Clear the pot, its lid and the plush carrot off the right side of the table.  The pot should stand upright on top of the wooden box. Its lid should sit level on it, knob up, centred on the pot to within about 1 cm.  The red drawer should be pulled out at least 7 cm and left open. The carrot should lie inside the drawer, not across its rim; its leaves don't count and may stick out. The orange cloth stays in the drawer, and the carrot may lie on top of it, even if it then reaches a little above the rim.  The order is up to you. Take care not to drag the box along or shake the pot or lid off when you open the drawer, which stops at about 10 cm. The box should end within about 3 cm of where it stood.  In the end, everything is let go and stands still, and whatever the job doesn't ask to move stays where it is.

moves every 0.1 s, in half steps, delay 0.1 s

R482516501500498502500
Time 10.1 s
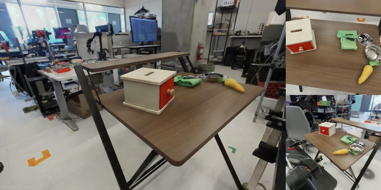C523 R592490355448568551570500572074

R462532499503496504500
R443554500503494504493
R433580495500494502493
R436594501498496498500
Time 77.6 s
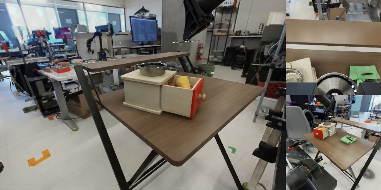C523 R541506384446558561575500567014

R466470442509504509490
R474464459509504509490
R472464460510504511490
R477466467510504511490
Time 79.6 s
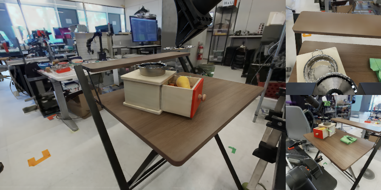C523 R530509362446559560573499568014

R493468507508502511490
R493474505505502509490
R494484503503500506490
R496496501
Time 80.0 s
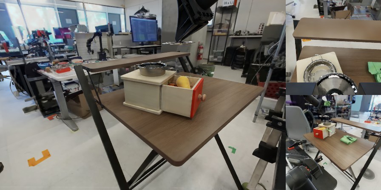C523 R530505363444554563574500567014

R498504498
R500506498
R500506498
R500506498
R500506498
R500506498
R500506498
R500506498
R500506498
R500506498
R500506498
R500506500
R500504500
R500504498
R500504500
R479516507
R458526514
R432538522
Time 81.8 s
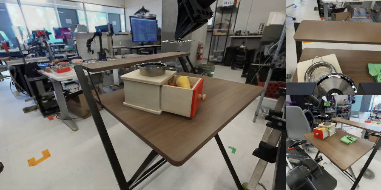C523 R529504364443553563575500567014

R422552523
R443548514
R453548511497500494490
R459542512
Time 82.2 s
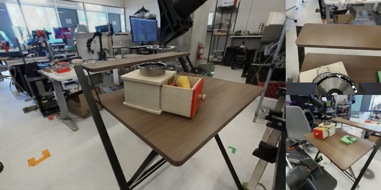C523 R517509367442552563574501567014

R454536517
R469534510
R482544505497502492490
R492548501497502492490
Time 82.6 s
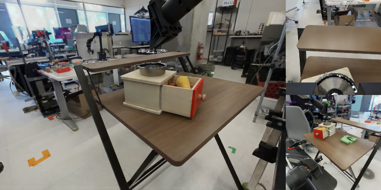C523 R511511370442551563574501568014

R490548503497502494490
R492542503497502494490
R494540503
R494534503
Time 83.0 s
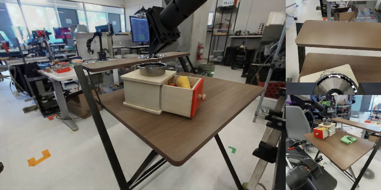C523 R510516369443553562574500568014

R496532503
R496532503
R498536502
R500540500
R500538500
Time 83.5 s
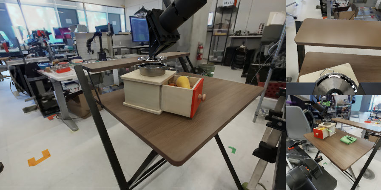C523 R510518369443554562574500568014

R498530500
R494518503
R492512503
R494514503
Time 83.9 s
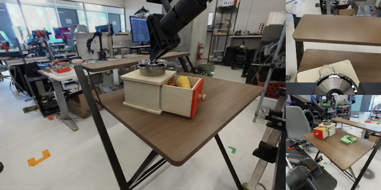C523 R511520369444555562574499568014

R496516503
R496516503
R498514502
R498510502
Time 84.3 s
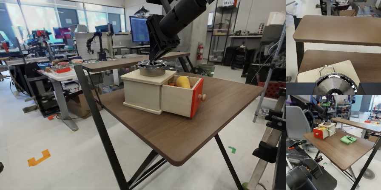C523 R510520369443554562574500568014

R500512502
R502512502
R502508502
R502506502
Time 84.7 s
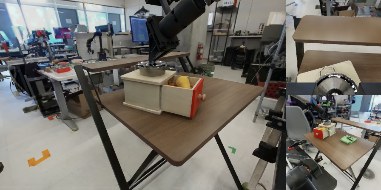C523 R510521369443554562574500567014

hold
hold
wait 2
R502498500500500500514
R502498500500500500514
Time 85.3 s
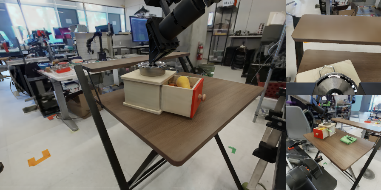C523 R510522369444554562574500567014

R502498500500500500514
hold
hold
hold
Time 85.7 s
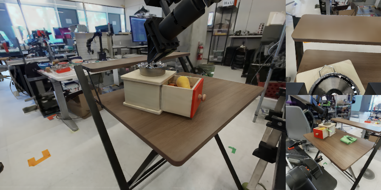C523 R510522369444554563574500567029

hold
R502472500503500504500
R502448498505500507500
R504416497505500507500
R505382495505500507500
R531362479500500502504
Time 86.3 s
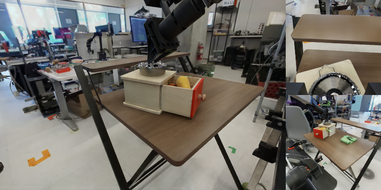C523 R510522369444554563574500567029

R556350466496500499500
R582374452491498495508
R593402444489498493505
R595440444488498490500
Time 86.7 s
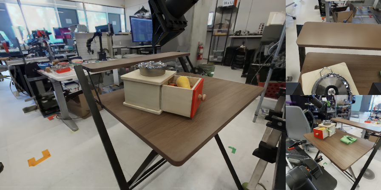C523 R516506366444555562575500566036

R595476440486498486505
R592496438484498484505
R592498438484496486500
R583484444486496490505
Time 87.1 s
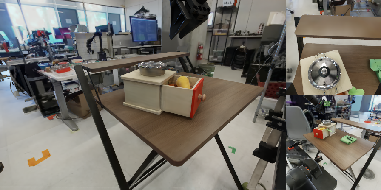C523 R529504360448561560575499566043

R570470450487496494505
R556466456490496497500
R549472459490494497500
R545482459489494495500
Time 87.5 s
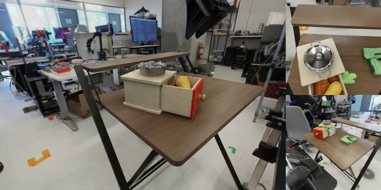C523 R539504355451565559576498565048

R535484465489494495500
R532482467490494497500
R530482467490494497500
R532480467492494499500
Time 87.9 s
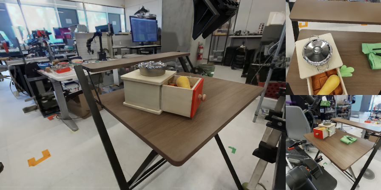C523 R542504353453567557576498565048

R532478467492494499500
R532478467492494499500
R522476473492494499500
R519478475492494501500
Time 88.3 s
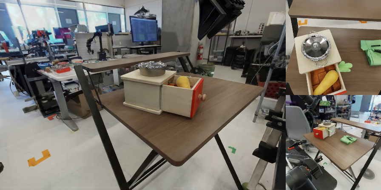C523 R545504351454568557576497565048

R515478476492494501500
R515478478492494501500
R515478478494494501500
R513478478494494501500
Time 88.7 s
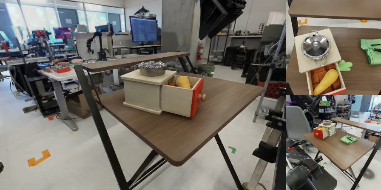C523 R546504351454569556576498565048

R512478482494496503500
R506486487
R503496493
R500504498
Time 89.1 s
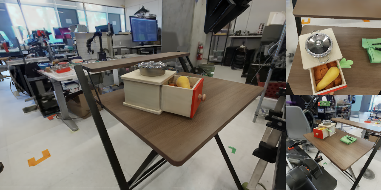C523 R547501349452569554575500566048

hold
R498502502
R496502503
R496502503
R496502503
R496502503
R496502503
R496500503
R496502503
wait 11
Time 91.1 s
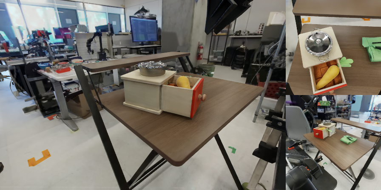C523 R548501348453570553575500566048

hold
R498496500
R498496500
R498496500
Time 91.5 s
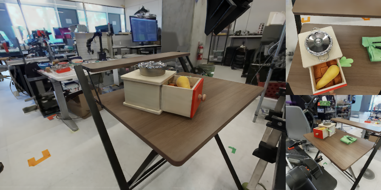C523 R548502348453570553575500566048

R498496500
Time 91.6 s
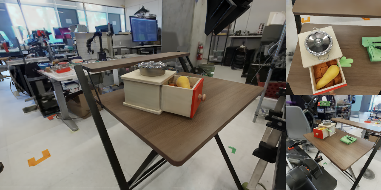C523 R548502348453570553575500566048

done
